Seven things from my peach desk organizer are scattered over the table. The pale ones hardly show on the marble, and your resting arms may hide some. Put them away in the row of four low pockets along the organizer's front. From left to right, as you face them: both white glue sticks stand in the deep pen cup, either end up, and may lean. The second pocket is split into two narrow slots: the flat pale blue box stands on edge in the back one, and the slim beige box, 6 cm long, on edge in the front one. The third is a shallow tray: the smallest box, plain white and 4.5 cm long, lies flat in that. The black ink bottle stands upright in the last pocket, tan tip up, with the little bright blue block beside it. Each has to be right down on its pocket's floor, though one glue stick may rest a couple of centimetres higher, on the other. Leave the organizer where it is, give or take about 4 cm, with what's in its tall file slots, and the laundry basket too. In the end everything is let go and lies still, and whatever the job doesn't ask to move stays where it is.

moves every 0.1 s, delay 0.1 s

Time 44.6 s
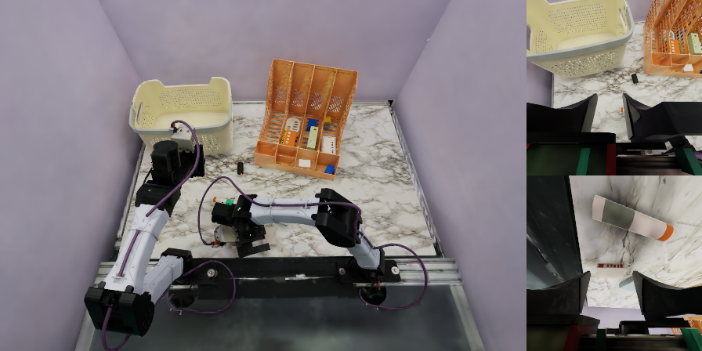C560 R500736324502600499473501596085 L447684374513544589599500486053

R501514498
R501512498
R501510498
R502509497
R502508497
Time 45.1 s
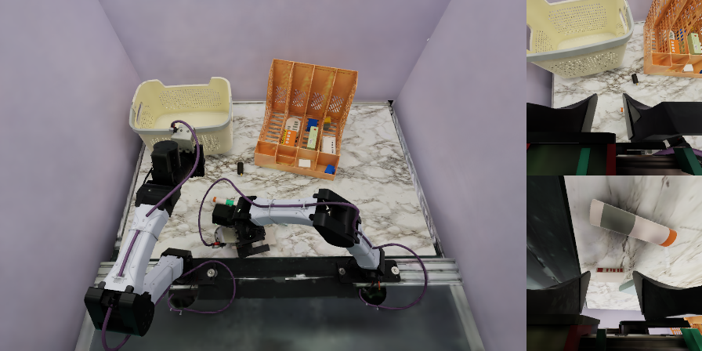C560 R500738324501600499473501596085 L447684374513544589599500486053

R502508497
R502507497
R502506498
R501504499
hold
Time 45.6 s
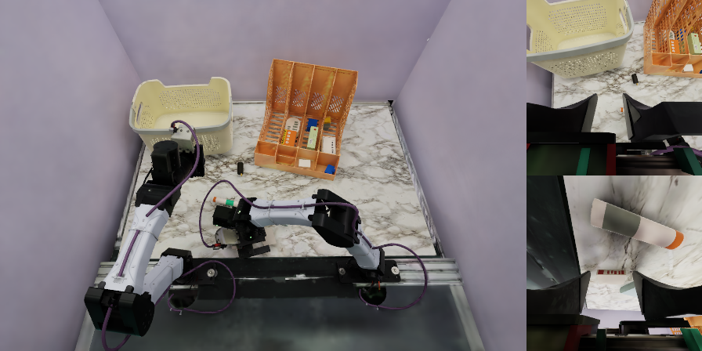C560 R500740324502600499473501596085 L447684374513544589599500486053

hold
hold
hold
R500500500500499500494
R500500500500499500494
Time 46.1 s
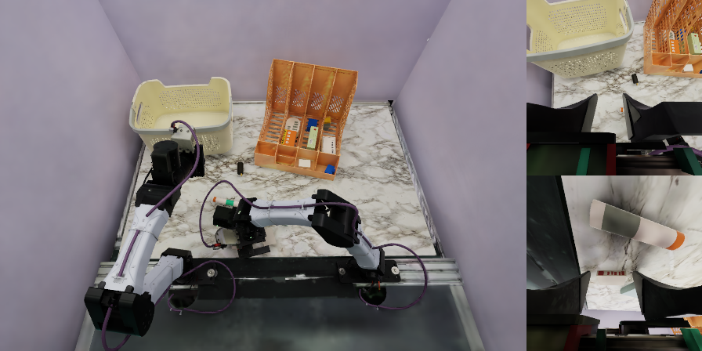C560 R500740324501600499474501597085 L447684374513544589599500486053

R500500500500499500488
R501499499500499499488
R501499499500499499488
R502499499500500499488
R502499499500500499488
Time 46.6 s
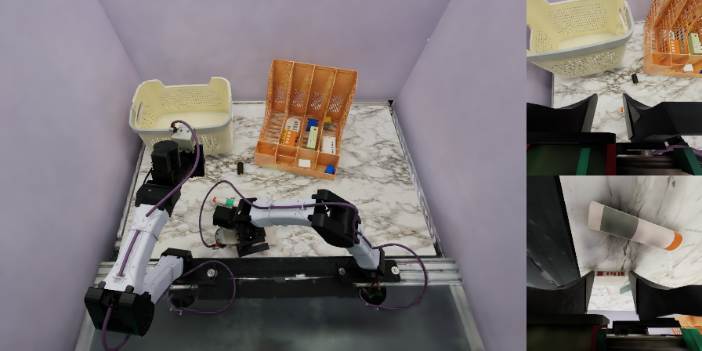C560 R500740324501600500474500597067 L447684374513544589599500486053

R501499499500500499488
R502499499500500499489
R502499499500500499492
R502499500500500499495
hold
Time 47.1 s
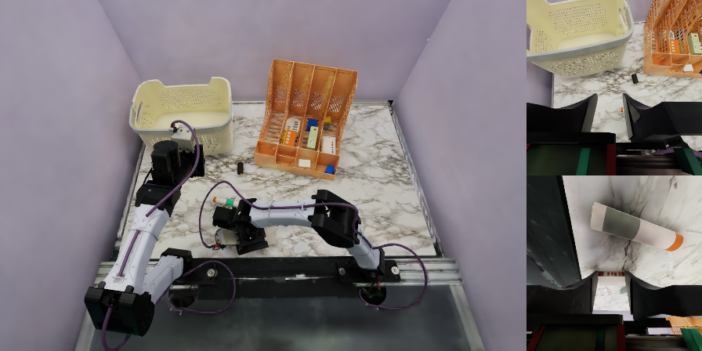C560 R500740324501600500474501596052 L447684374513544589599500486053

hold
hold
R500487501500500501507
R499474502501501501500
R500463508504505505500
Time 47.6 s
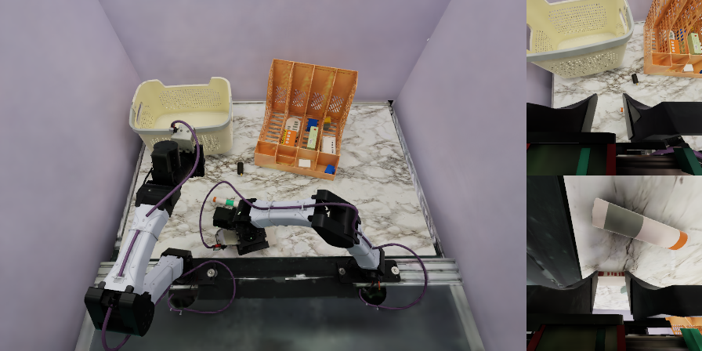C560 R501740323503600499474501596052 L447684374513544589599500486053

R498453515507508509500
R499450523512513515500
R500449530516517519500
R505456536519520520500
R504464540520522520500
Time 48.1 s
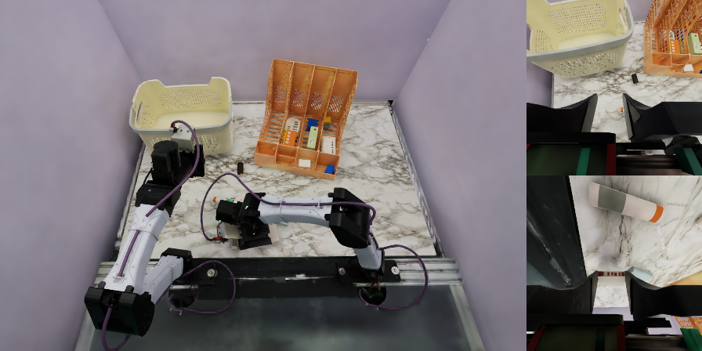C560 R503728325496600505482494598052 L447684374513544589599500486053

R501471541521523521500
R498473541521523522500
R497473542522523523500
R496471544523523524500
R495470545523524525500
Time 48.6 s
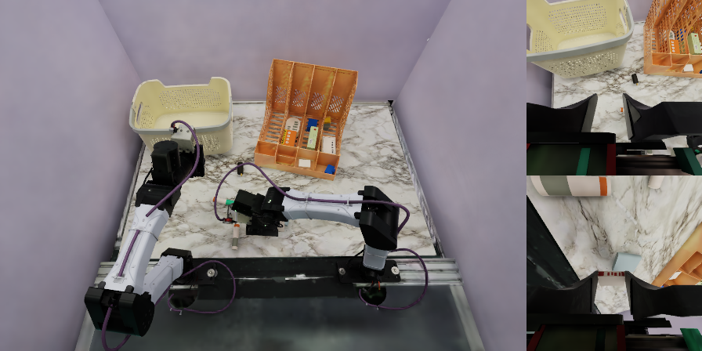C560 R508723335484595525507476597052 L447684374513544589599500486053

R495470545524524525500
R496471545524524525500
R496471546524524525500
R497470546524525526500
R498469547525525526500
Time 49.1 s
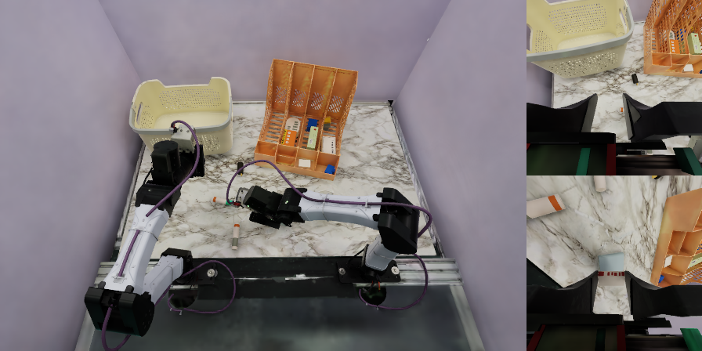C560 R511720345476585548533461586052 L447684374513544589599500486053

R498467547525525527500
R499466547525525527500
R499465547526525528500
R501464546526526528500
R502464545526526528500
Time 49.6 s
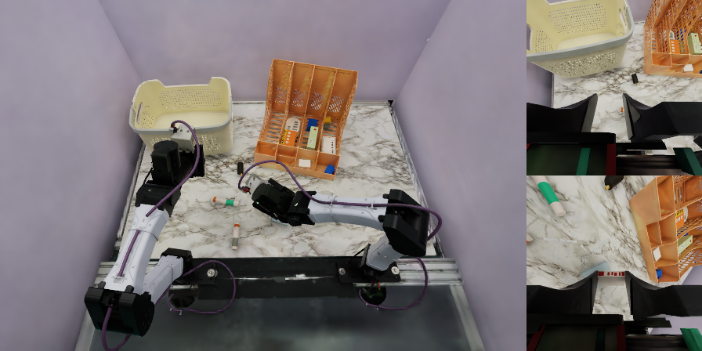C560 R513718355475568569558454567052 L447684374513544589599500486053

R503462545526526528500
R504462545526526528500
R506463544526527528500
R507467544526527528500
R509472542525527527500
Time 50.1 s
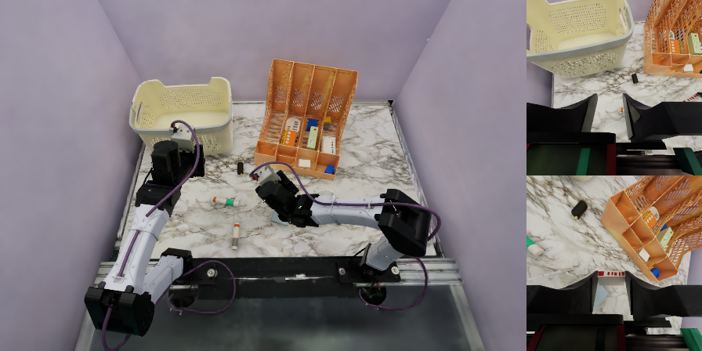C560 R515714367481547586580457541052 L447684374513544589599500486053

R511477541525527526500
R513477539525527526500
R513477538525527527500
R514477536524526527500
R513477528520521523500
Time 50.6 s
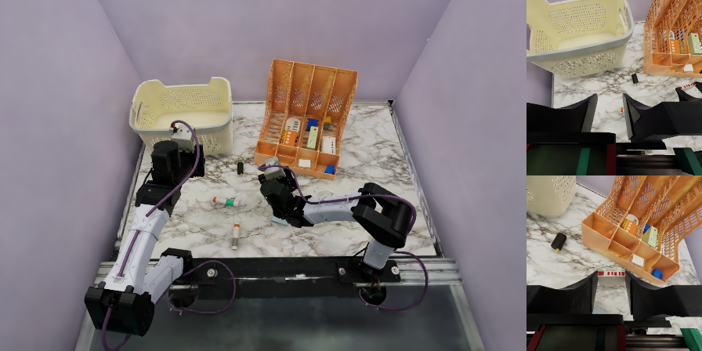C560 R517715378496525597594467513052 L447684374513544589599500486053

R514477524519519522500
R514476521517517520500
R514479519516517518500
R514482517514516515500
R512481513512513513500
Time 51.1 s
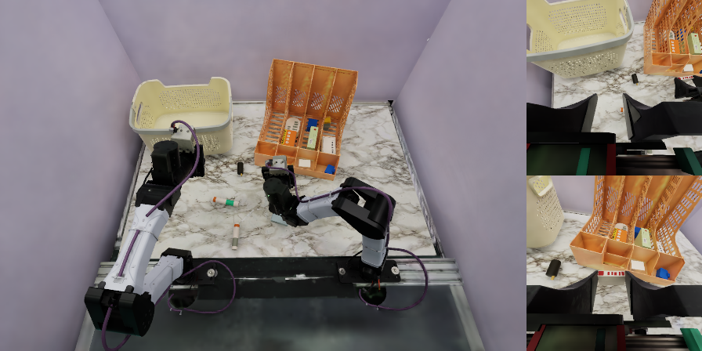C560 R519714385508511599598482494052 L447684374513544589599500486053

R510481512511511512500
R509481512510510512500
R509484513510510511500
R508487512509510510500
R507484511508509510500
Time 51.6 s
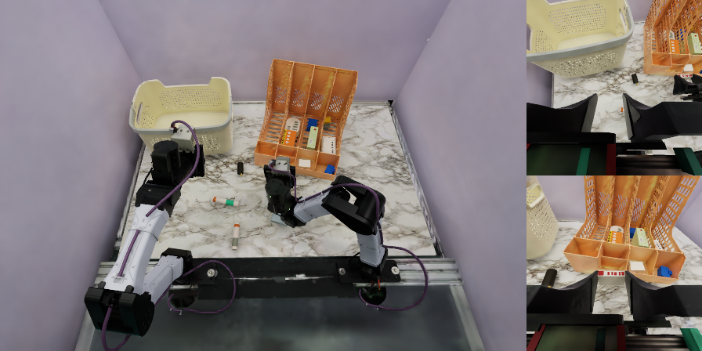C560 R520716387515506599598488486052 L447684374513544589599500486053

R505481509508507509500
R504478508507506509500
R504479508507506508500
R505481507506506507500
R504482507505506507500
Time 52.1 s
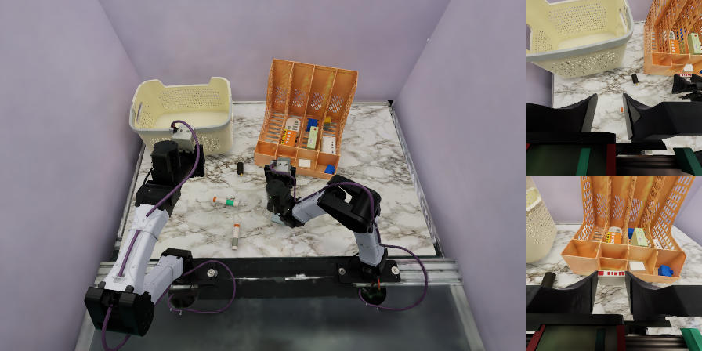C560 R521715388517504598598491483052 L447684374513544589599500486053

R504484506505505507500
R503489504503503505500
R502493501502501503500
R500497500
R499497500
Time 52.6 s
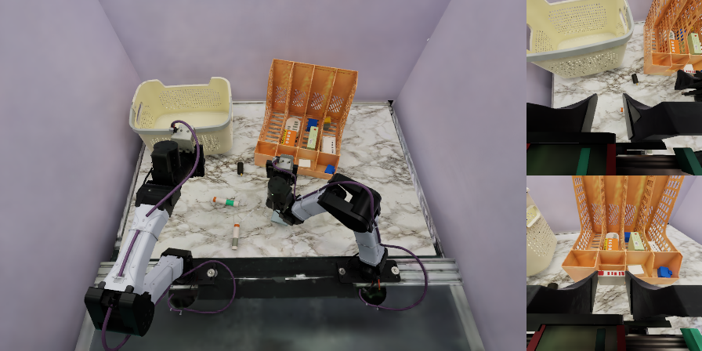C560 R522712390522501598598497478052 L447684374513544589599500486053

R499498500
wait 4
R502499508
R504500515500500500500
R504500515
R503502516
R500507513
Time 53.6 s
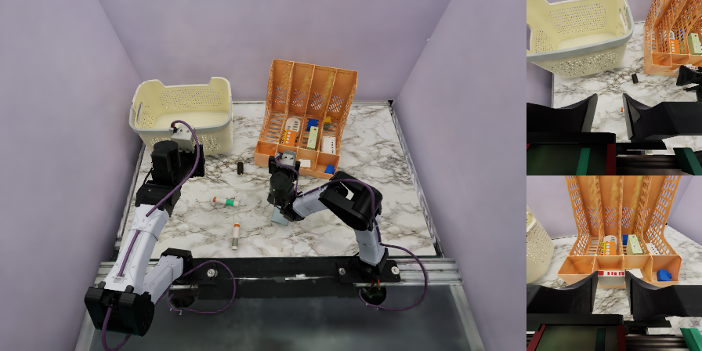C560 R525710394525500597597499476052 L447684374513544589599500486053

R499510512
R499511512498499498500
R498513509498498498500
R497516508498498497500
R498519507497498497500
